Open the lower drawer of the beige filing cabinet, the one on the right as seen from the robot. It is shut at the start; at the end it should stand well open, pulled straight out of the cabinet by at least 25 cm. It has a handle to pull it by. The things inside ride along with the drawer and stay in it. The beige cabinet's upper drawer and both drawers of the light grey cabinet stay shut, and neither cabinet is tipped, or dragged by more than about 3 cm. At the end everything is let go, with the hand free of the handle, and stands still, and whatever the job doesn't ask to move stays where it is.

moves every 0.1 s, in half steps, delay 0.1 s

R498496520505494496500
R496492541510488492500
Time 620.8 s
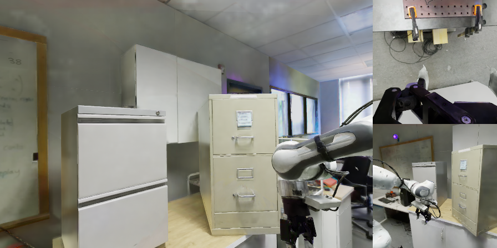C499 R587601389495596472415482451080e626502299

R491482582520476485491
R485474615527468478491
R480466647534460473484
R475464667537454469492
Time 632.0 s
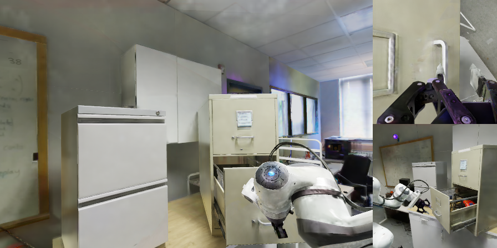C499 R579586414533566567502571429037e634507285

hold
hold
hold
hold
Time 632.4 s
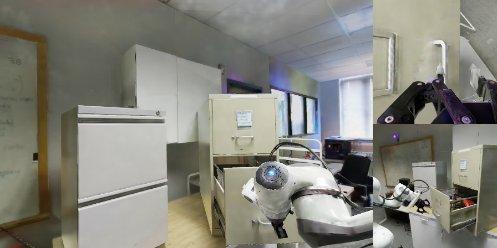C499 R579586414533566567502571429037e634507285

hold
hold
hold
hold
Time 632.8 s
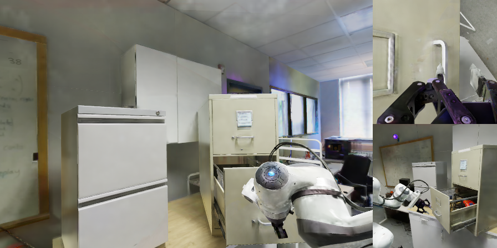C499 R579586414533566567502571429037e634507285

done
